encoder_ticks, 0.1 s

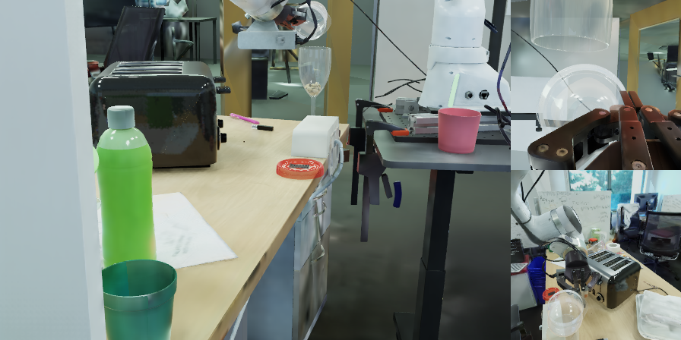R joints -4 19 26 -129 -52 80 156, 383 -69 263, -30 -90 -32, 95 -32 -1, 4. Camera 355 1415 344, 7 -95 -29, -100 -8 0
2004,2261,2339,581,1458,2960,3820,4

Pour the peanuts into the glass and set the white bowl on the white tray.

1944,2114,2347,511,1471,3129,3689,0
